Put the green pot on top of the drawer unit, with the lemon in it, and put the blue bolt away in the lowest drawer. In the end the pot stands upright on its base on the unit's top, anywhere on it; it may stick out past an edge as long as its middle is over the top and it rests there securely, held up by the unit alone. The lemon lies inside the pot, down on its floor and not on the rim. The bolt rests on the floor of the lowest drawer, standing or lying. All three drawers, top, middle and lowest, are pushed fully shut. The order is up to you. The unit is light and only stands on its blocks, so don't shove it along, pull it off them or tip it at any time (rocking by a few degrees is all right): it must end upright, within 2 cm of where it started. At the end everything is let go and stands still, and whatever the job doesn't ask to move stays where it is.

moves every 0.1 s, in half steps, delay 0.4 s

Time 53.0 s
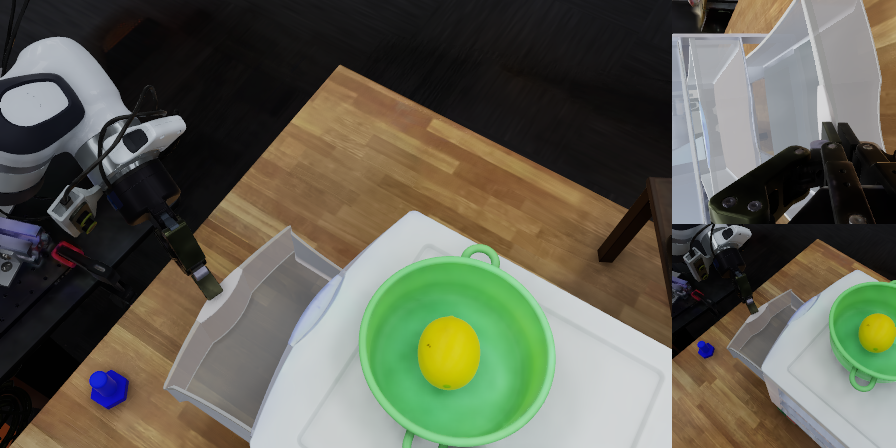C561 R465684326557542430473591533008e352604425

R504500501500500500540
R504500501500500500540
R504500501500498500538
R504502501500498502529
R504502503498498502520
R504502501498498502511
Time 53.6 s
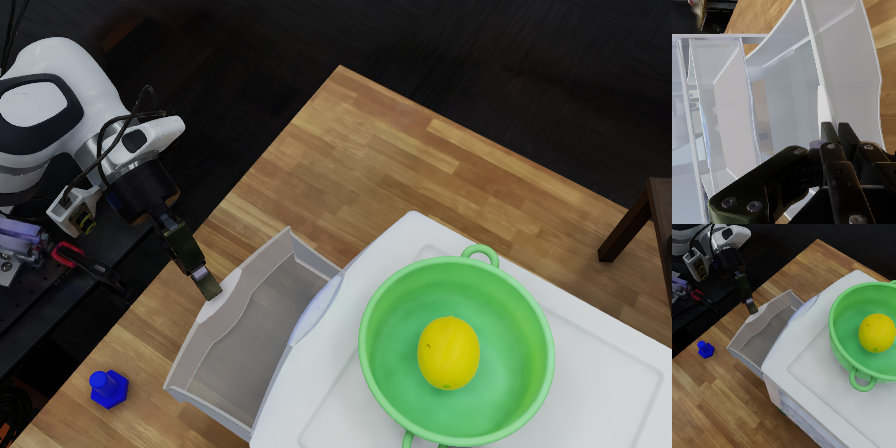C561 R465684326557542430474591533014e352604425

R504502501
R504502501
R504502501
R504502501
R504502501
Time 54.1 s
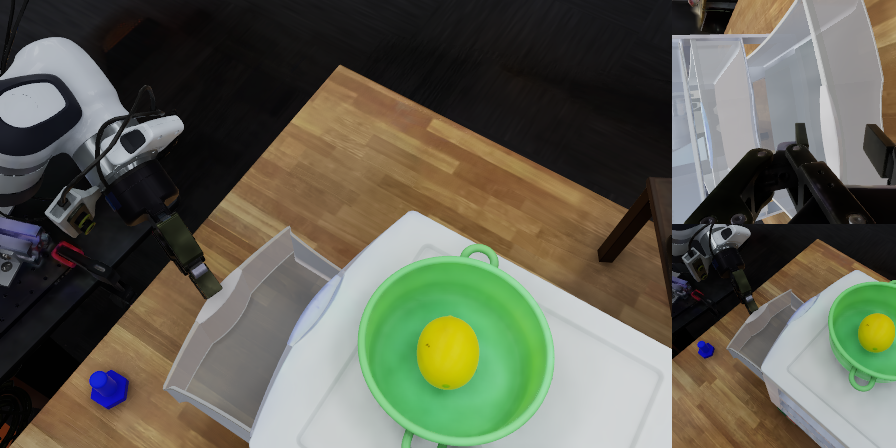C561 R465684326558542430474591533048e352604425

R504502501
R502502500
hold
R488492512504502503500
R473482526506504503500
R468474523519512509500
R457470513530522517500
R450476496540530525500
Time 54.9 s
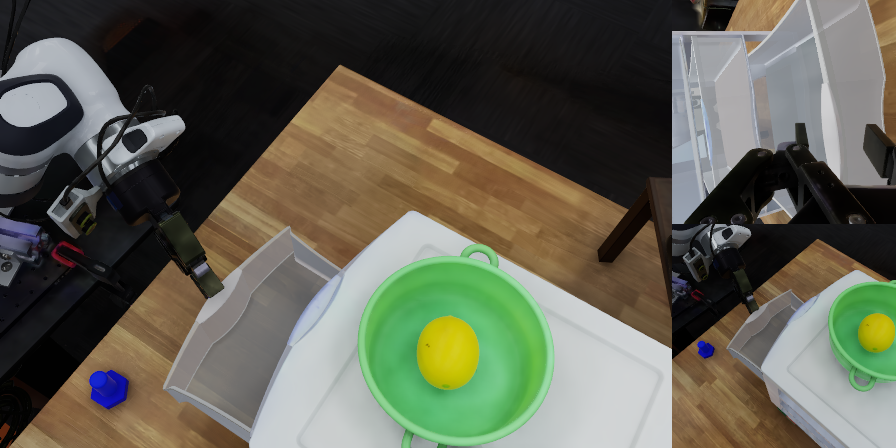C561 R465684326558542430473591532048e352603425

R446488485550534531500
R441504480555536534500
R441516478559536534500
R438522481559536534500
R438528485559534534500
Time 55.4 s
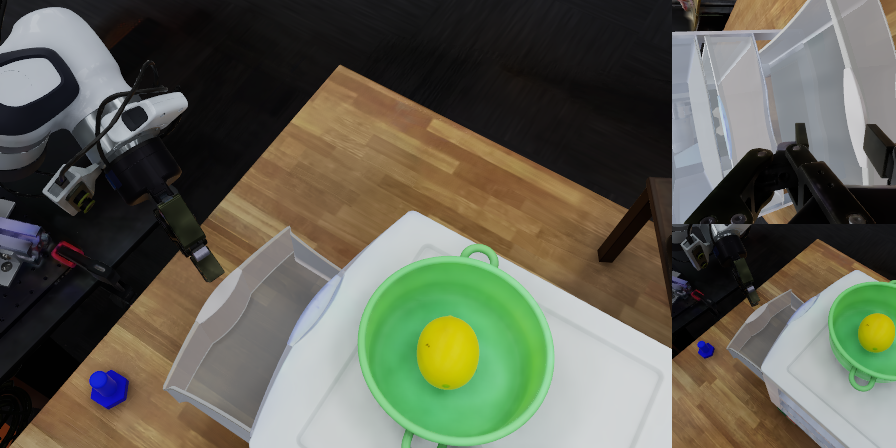C561 R466676328554548431474588540048e352589421

R435532491559532534500
R436534497559530534500
R429540500559528532500
R424546503560526530500
R409558499560526529500
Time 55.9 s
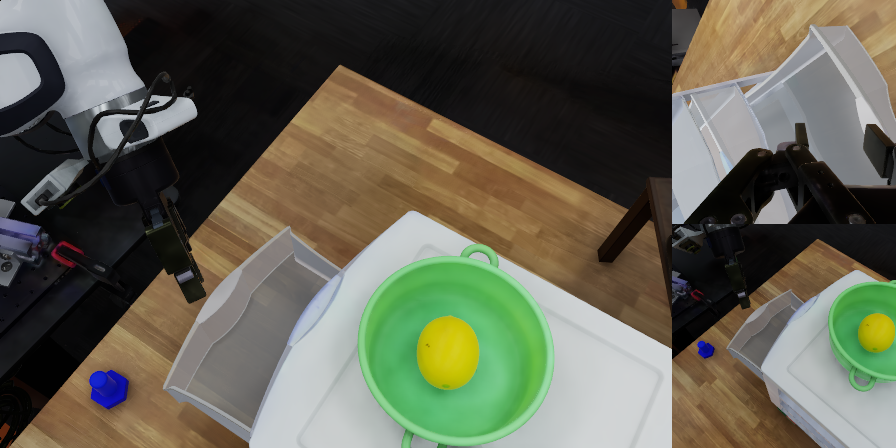C561 R462671320534571438475570566048e362558402

R399568497560526527500
R387576495561526525500
R379580496561526523500
R397572509547518520500
R399578511543516520500
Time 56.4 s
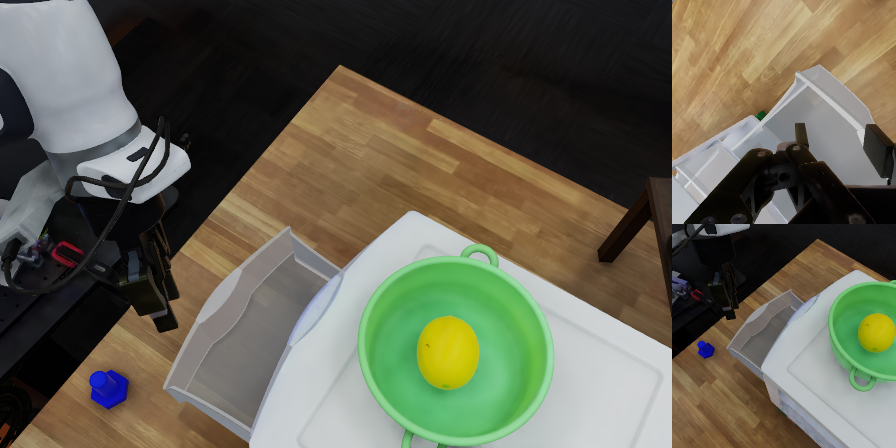C561 R455670313517589457482546587048e364540378

R400582513541516519500
R402580514539514519500
R412586515534512516500
R425586522528506515500
R436584528524504514500
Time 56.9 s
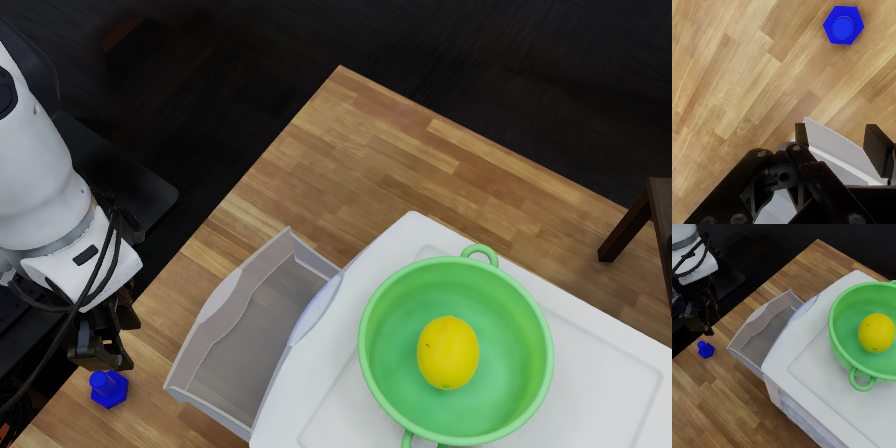C561 R443675306509597480495521598048e364535361

R442578529520502514500
R445572527518502513500
R449566528516500513500
R451560526516498513500
R451558528516498513500
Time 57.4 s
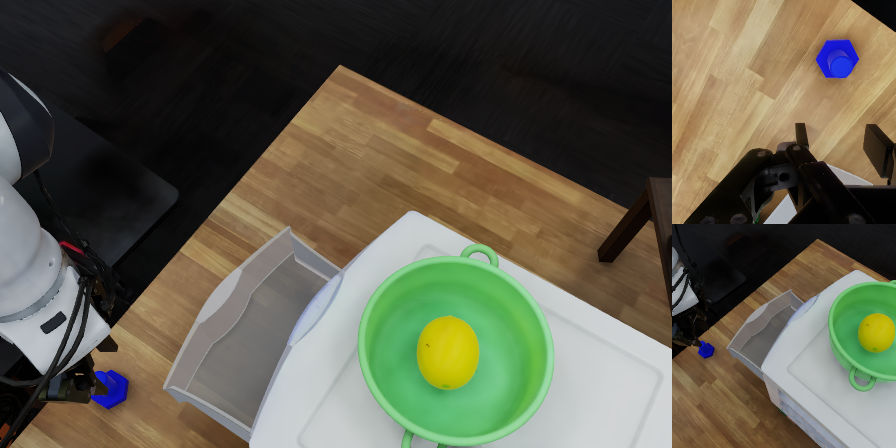C561 R436683302506599491501509600048e368534351

R453556526514498513500
R455554527514498511500
R458550529514500511500
R460544534514500511500
R461540536512498512500
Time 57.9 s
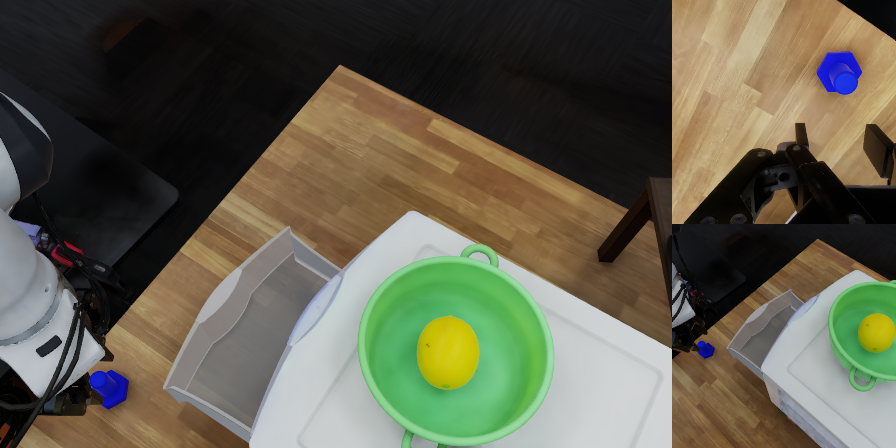C561 R433688300505600494503506600048e372534344

R461536536512496512500
R461536536512498512500
R461536536512498512500
R464532534510498512500
R471522526509498510500
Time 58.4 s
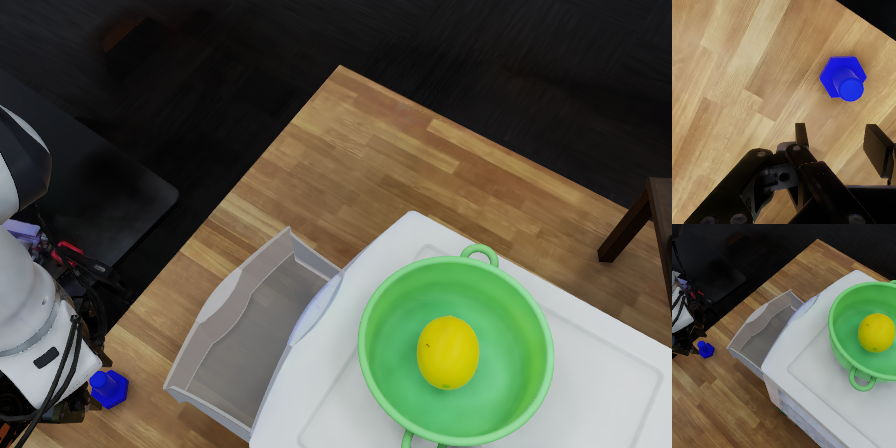C561 R432690299505600495503505600048e374534341

R482512513505500505500
R491502505
R498496500
R500494498
R502494498
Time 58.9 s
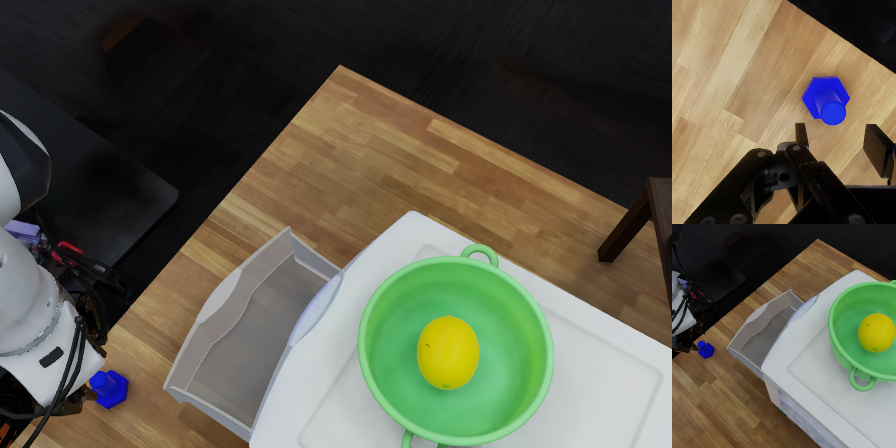C561 R428695304501600500502500600048e376535338

R502494498
R502494498
R502494498
R502494500
R502496500
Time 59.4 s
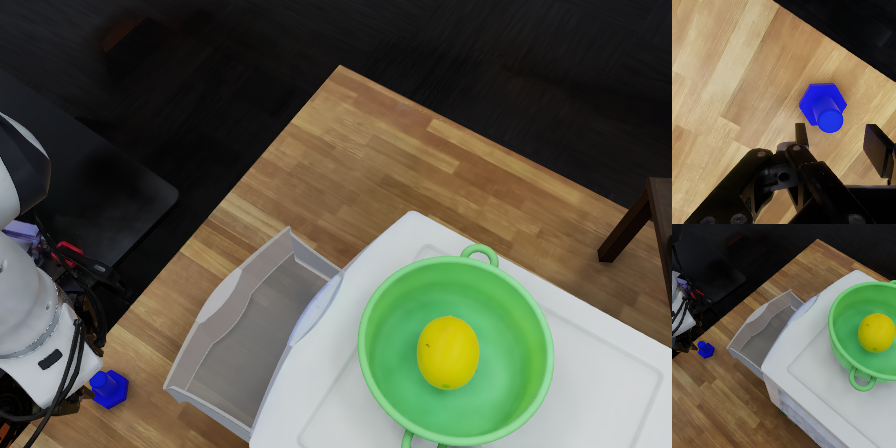C561 R427695304500600501502499600048e376535337

hold
hold
hold
hold
hold
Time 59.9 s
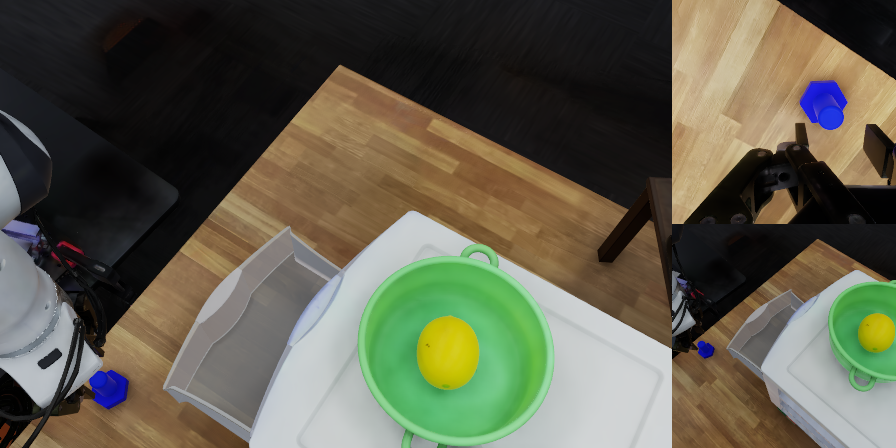C561 R428695304500600500502500600048e376535338

R495518503
R493534503
R495550503
R499558504
R503560507
R510556510505504497500
R516548511505502497500
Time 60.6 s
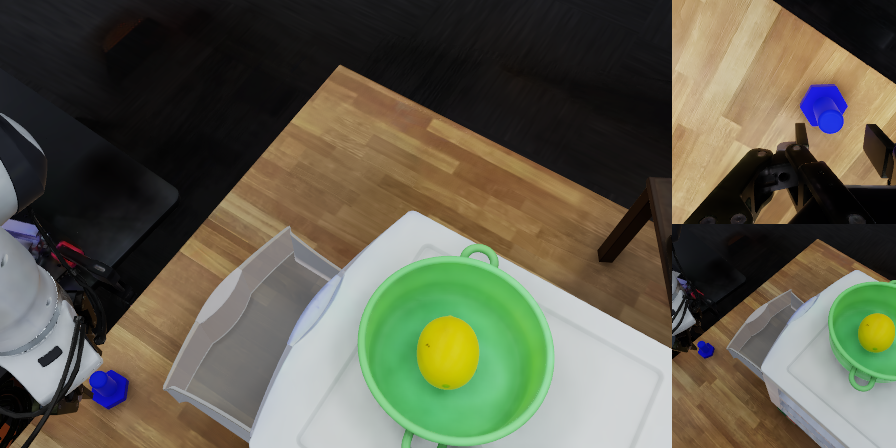C561 R427695304499600499501501600048e376535336

R521542508
R519538505
R517538505
R515538505
R513534504
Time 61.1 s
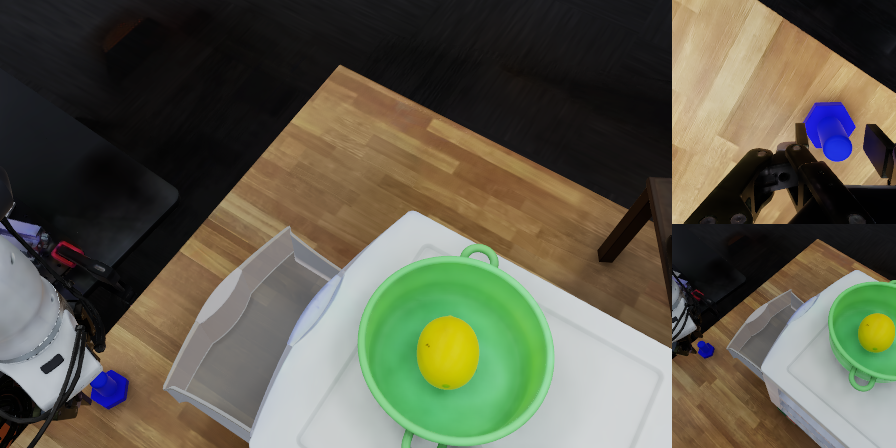C561 R425702304499600498501502600048e381538326

R513530504
R511524504
R511520504
R511516504
R510516504
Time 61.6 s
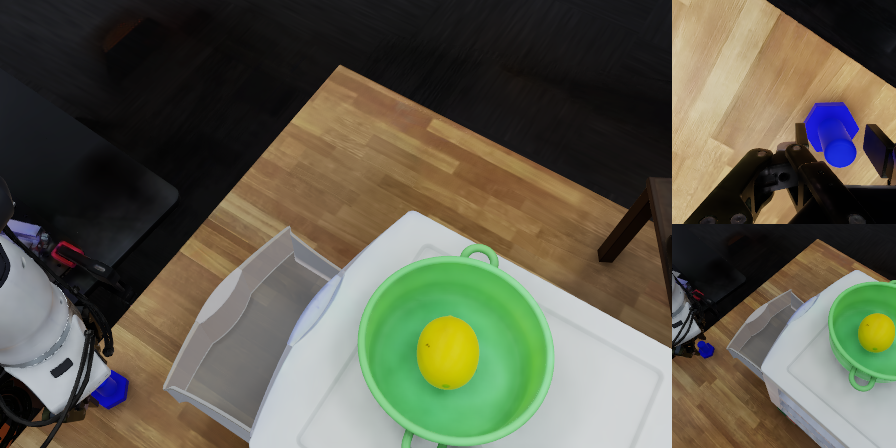C561 R425706304499600499501501600048e386540323

R508514503
R504512503
R502508500
hold
hold
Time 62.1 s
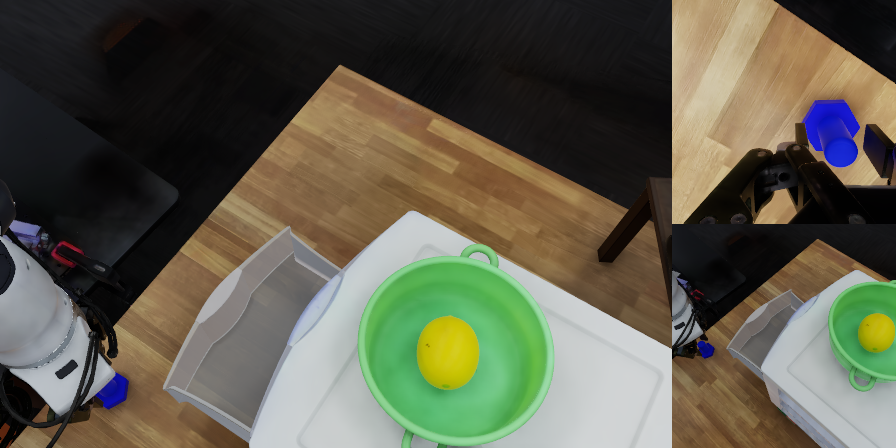C561 R426707304500600499501501600048e388541322

R500496500
R500496500
R498496500
R498496500
R498496500
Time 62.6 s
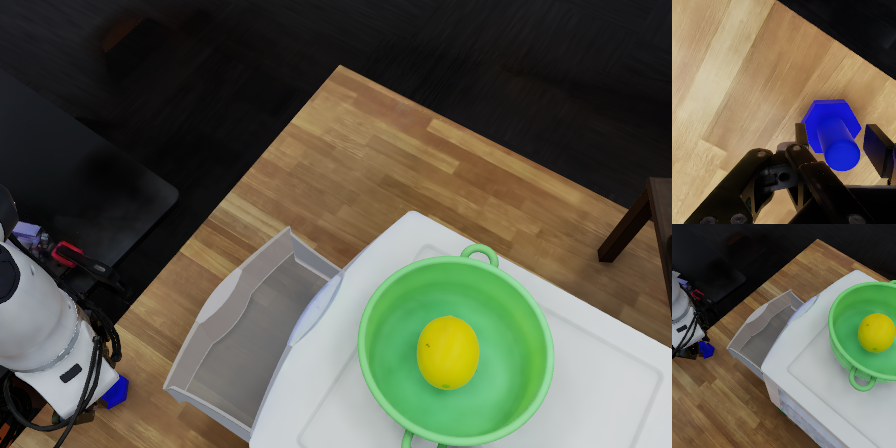C561 R427709304500600500502500600048e390543320

R498496500
R498496500
R498496500
R498496500500500500460
R498496500500500500460
R498496500500500500460
R498496502500500500464
R498498502500500500474
R497498504500500500476
R497498504500500500476
R499498504500500500476
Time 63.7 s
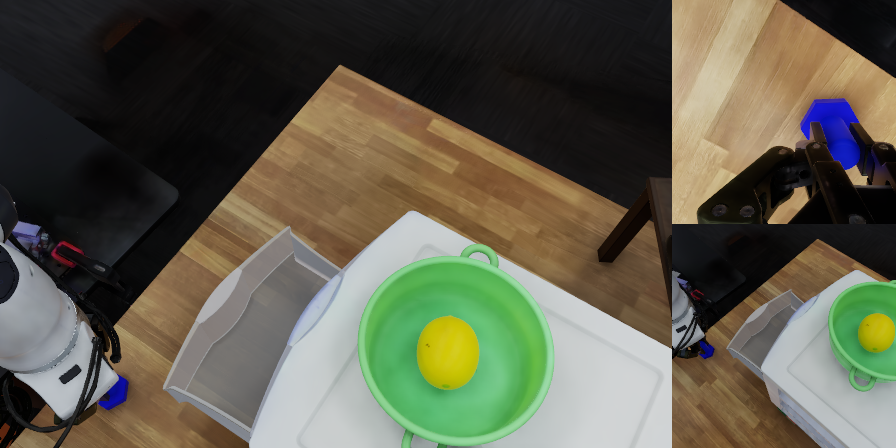C561 R427709304500600500502500600025e390543320

hold
hold
hold
hold
hold
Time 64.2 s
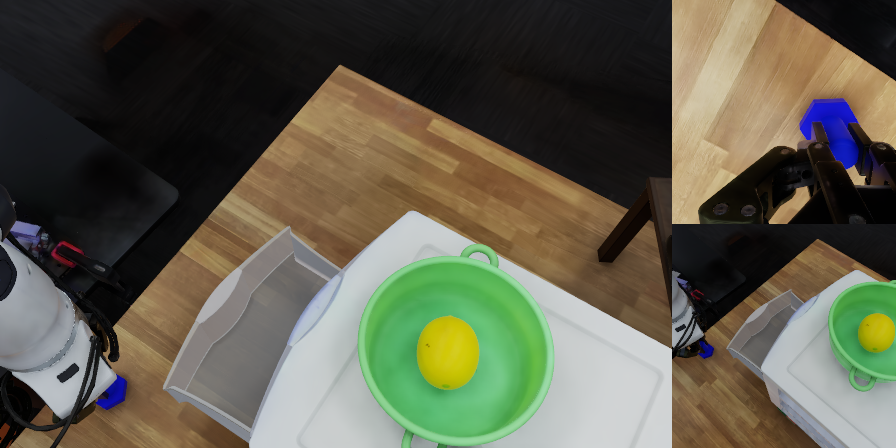C561 R427709304500600500502500600023e389542320

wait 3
R506480499500504500490
R512460500500508500490
R516440499500512500490
R513428494498512500490
R511418494496510499490
R507414495496510501490
R517394497496512501490
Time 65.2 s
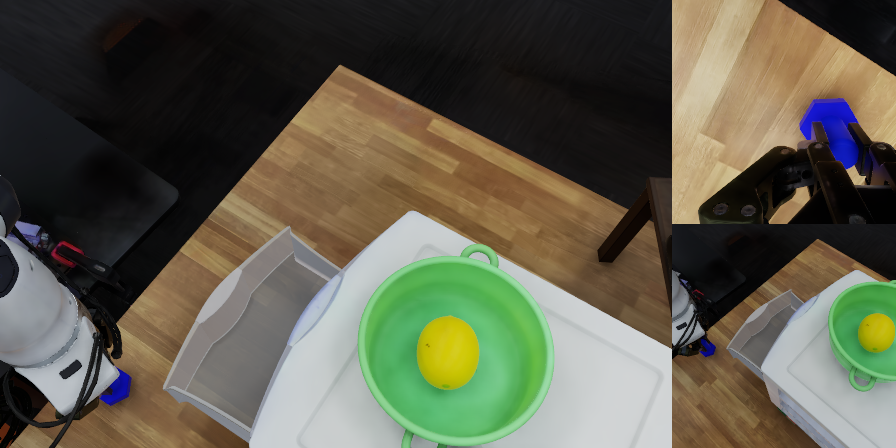C561 R429706305501600501505499600023e387541322

R527376498496516499490
R549360500494520497490
R570348504495524495490
R600362511497530493490
R623382517499536494490
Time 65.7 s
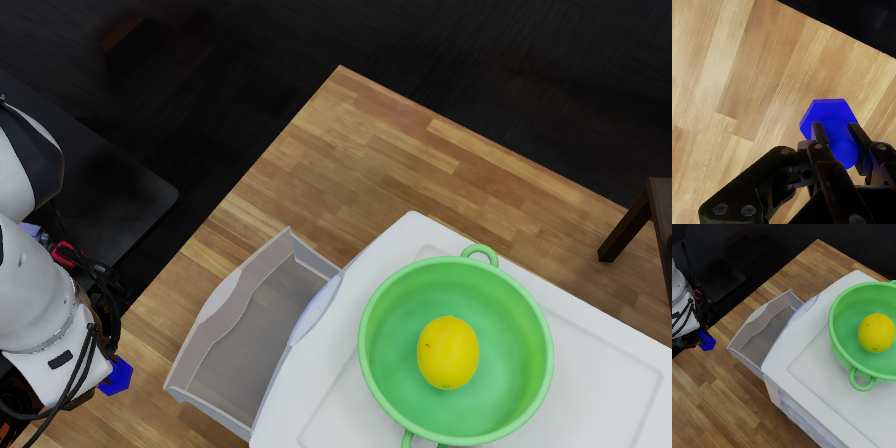C561 R432693305501600501516499599023e376535339

R630424522501536494490
R628460522503532494490
R621484517505530497490
R594500510508522499490
R592524508511518498490
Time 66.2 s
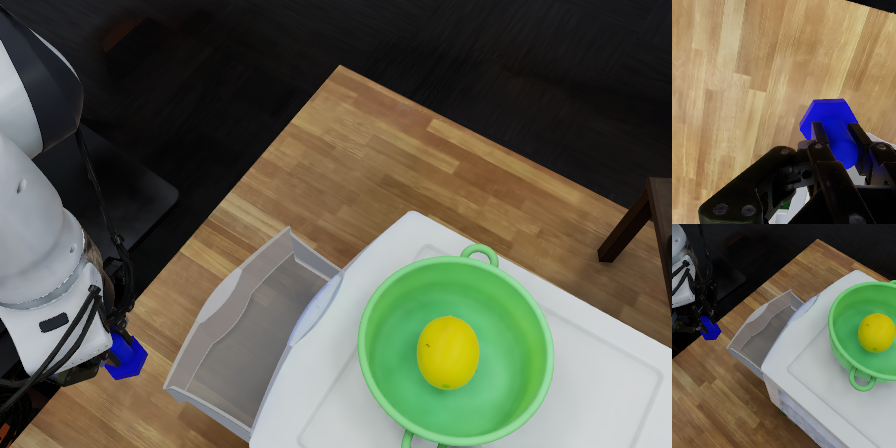C561 R445669304503600496534503594023e365534360

R592546506511518498490
R588550507509516497490
R576572509509510495490
R559584510511506494490
R547584508511504494490
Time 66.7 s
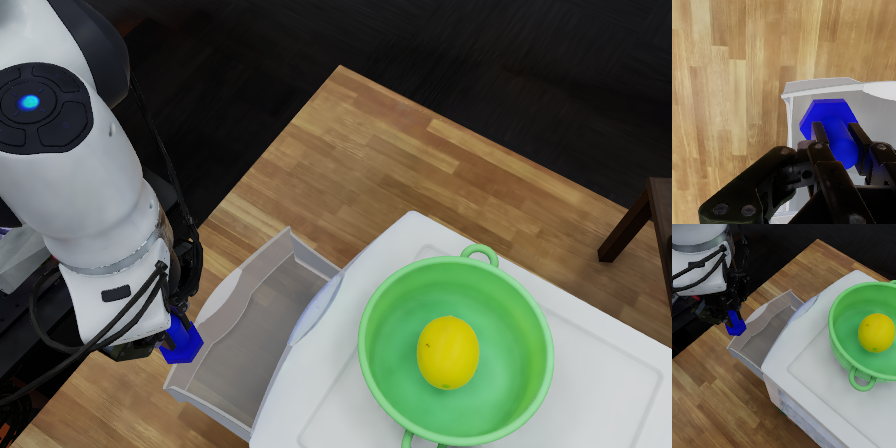C561 R460666306503600493549505587023e370534355

R539582509511502494490
R537570506511502494490
R535562506509500493490
R535552508509500495490
R535540510507500495490
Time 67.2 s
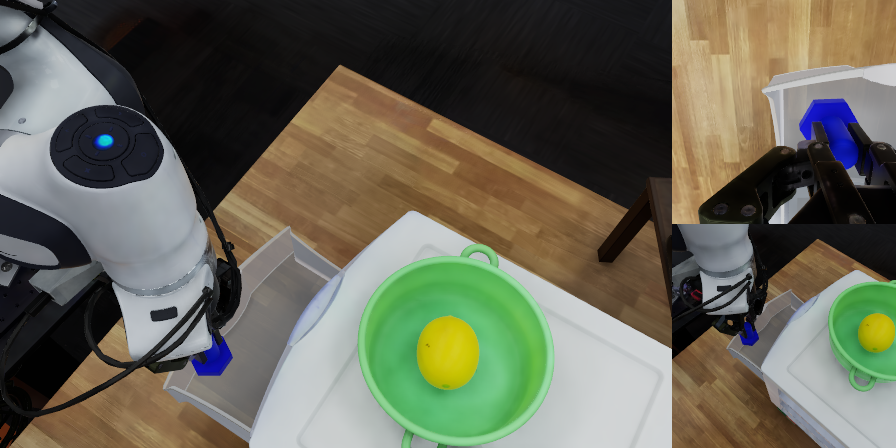C561 R466677307502600493553505584024e379536338

R533534510507500495490
R531530509505500495490
R527530509505500497490
R527530509
R527530509505500497490
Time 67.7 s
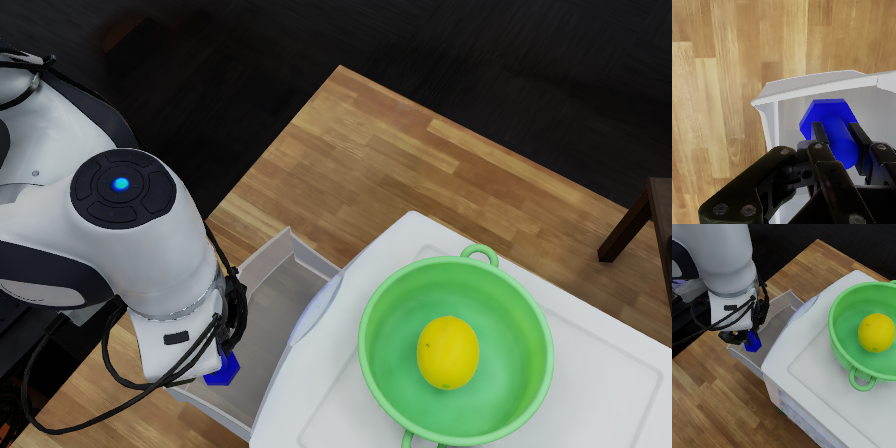C561 R467686306503600495554503584024e385539326

R527530507505500497490
R525526506505500497490
R525522506505500497490
R525516506505500495490
R523514506505500495490
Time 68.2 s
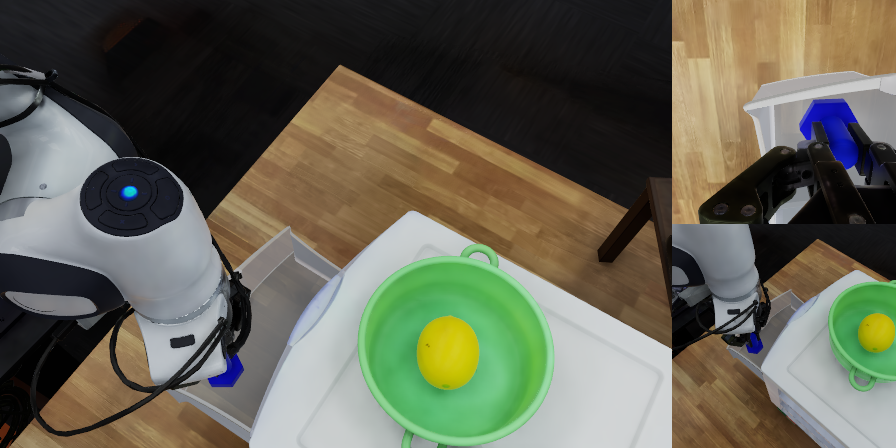C561 R467689307503600495554503584023e387540323

R523514506
R521514506
R517514505
R513510504
R508506503
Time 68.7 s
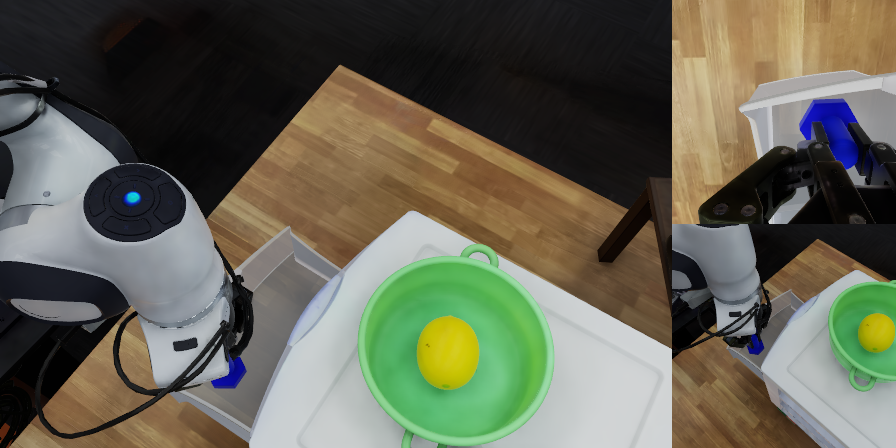C561 R468690307503600495554502584023e388541322

R504502501
hold
R498496500
R498496500
R498496500
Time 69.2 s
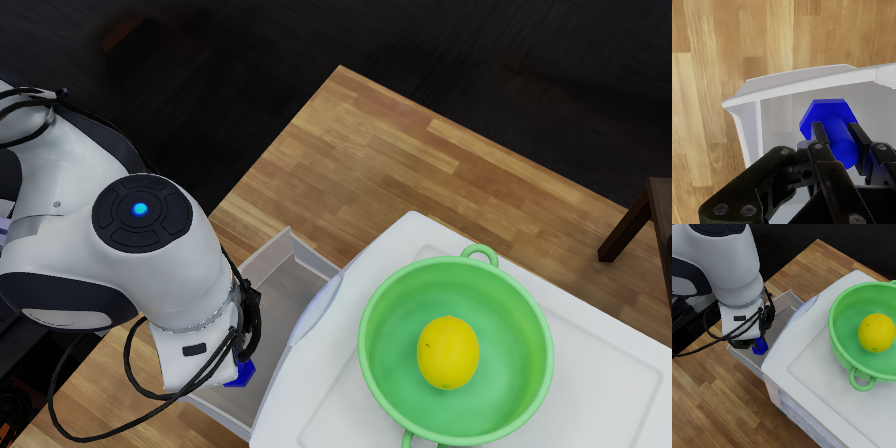C561 R470693307505600497554500584023e390543319

R496496499
R496496499
R496496499
R496496499
R496496499
R496496499498500502514
R496496499498500502514
R496498499500500502514
R496498499500500502508
R494500499
R494502501
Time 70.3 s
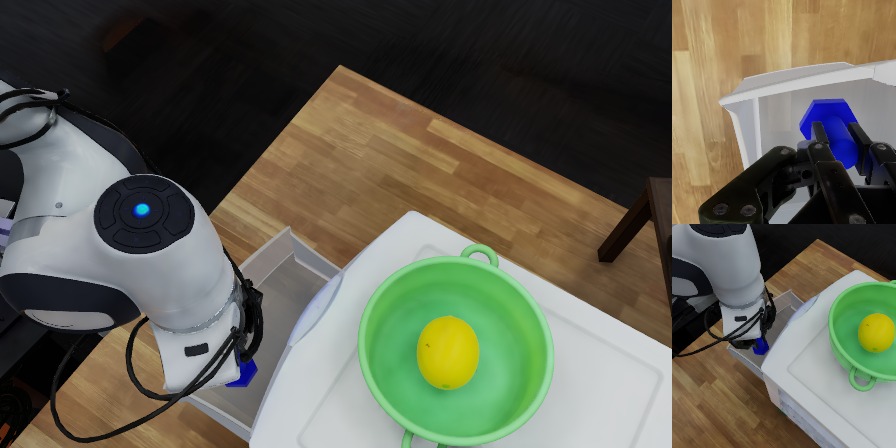C561 R471692307505600497554499584026e390543319

R494502501
R496500501
hold
hold
hold
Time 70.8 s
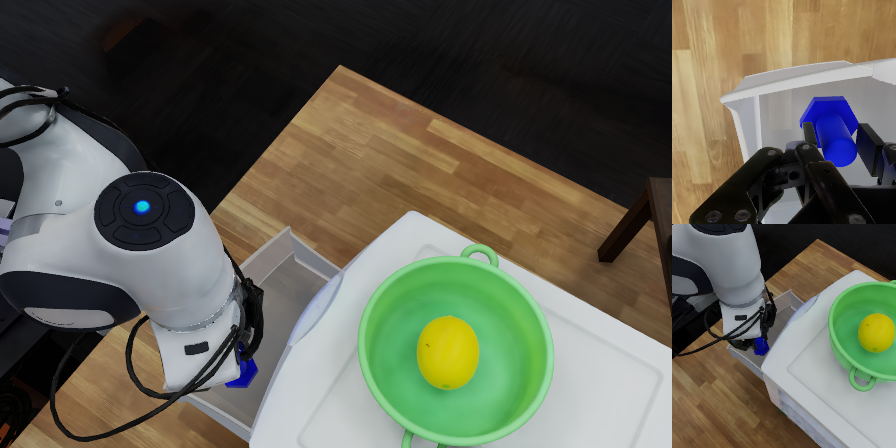C561 R471692307505600497554500584037e390543320

R500472502
R497444504
R491412505
R481390503498496498500
R452406508501488494500
R427428514501482492500
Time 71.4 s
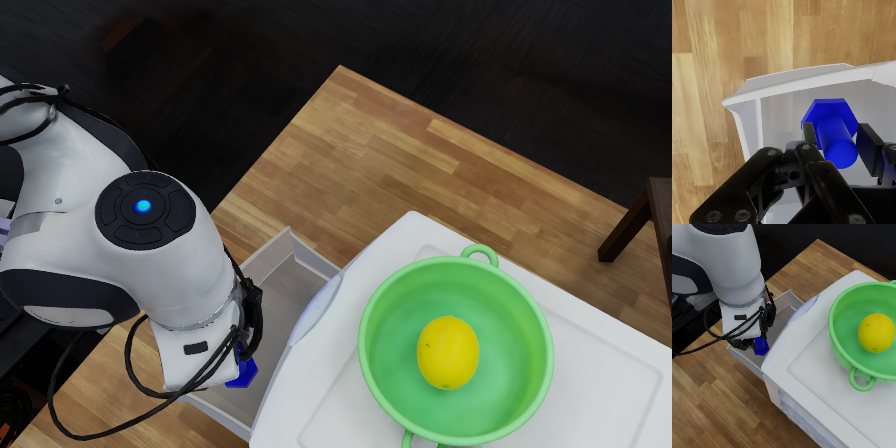C561 R470691308504600497555500584037e389542322

R404458518502476490500
R395476521502474488500
R412486517500476488500
R418498518500478486500
R421508521503476482500
